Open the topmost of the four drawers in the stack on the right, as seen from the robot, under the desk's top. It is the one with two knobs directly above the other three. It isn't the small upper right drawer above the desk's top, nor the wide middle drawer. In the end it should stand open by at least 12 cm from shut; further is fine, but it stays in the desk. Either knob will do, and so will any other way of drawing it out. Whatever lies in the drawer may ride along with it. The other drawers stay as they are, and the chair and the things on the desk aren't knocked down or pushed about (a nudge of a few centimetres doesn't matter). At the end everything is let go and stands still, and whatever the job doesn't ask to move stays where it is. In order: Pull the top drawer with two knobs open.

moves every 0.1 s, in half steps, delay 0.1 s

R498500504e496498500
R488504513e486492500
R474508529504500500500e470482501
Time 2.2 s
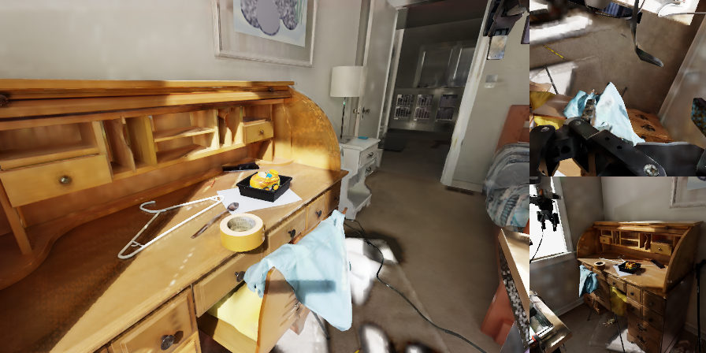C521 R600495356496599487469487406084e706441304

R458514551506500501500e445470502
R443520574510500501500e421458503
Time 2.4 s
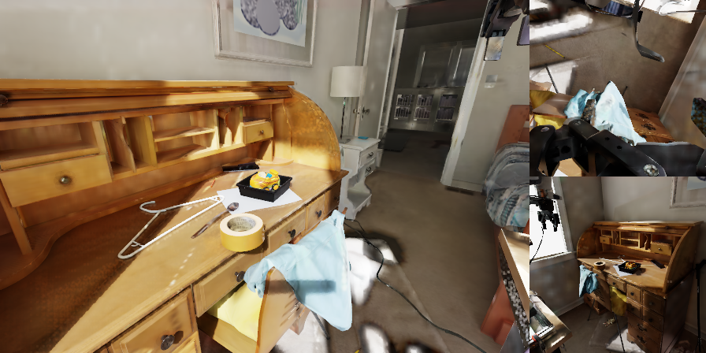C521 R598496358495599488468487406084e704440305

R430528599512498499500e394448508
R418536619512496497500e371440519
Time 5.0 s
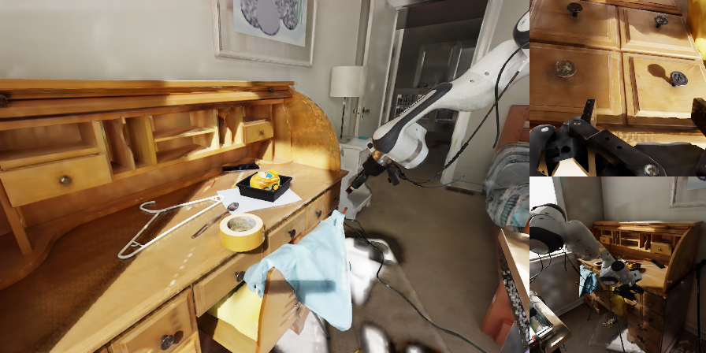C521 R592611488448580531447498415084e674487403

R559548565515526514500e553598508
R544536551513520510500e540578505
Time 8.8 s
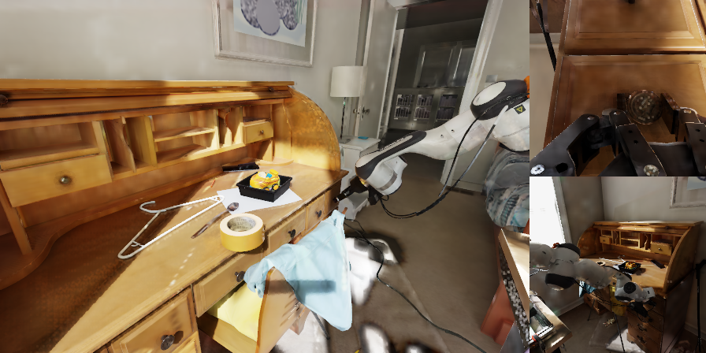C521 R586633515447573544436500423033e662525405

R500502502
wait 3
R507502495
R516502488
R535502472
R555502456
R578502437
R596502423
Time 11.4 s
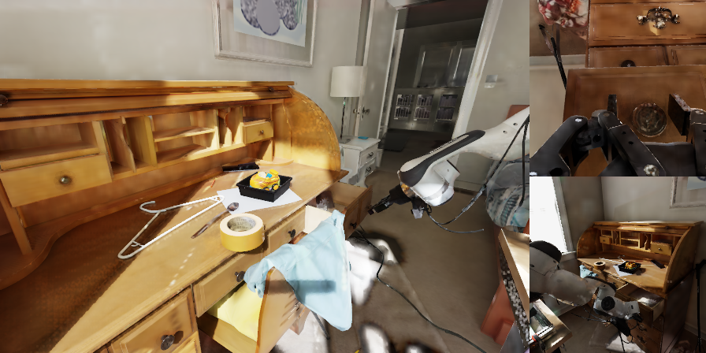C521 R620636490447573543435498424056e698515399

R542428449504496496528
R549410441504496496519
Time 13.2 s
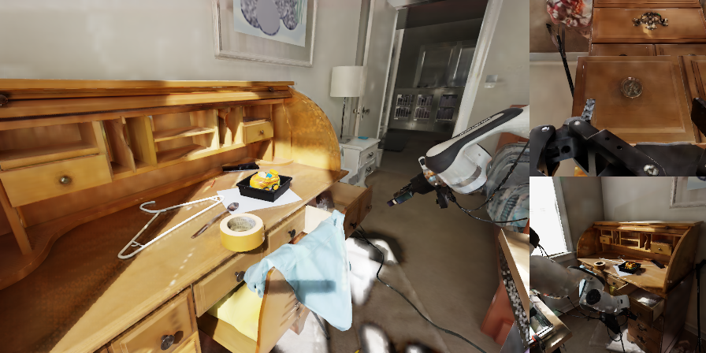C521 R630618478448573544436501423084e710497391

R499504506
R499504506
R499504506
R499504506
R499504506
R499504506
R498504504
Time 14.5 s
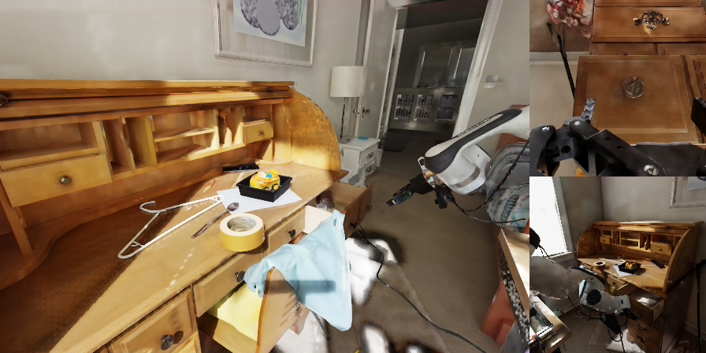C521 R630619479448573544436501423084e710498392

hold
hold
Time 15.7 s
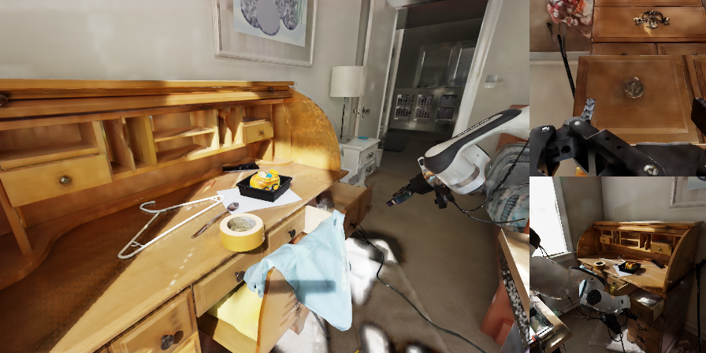C521 R630619479448573544436501423084e710498392

done
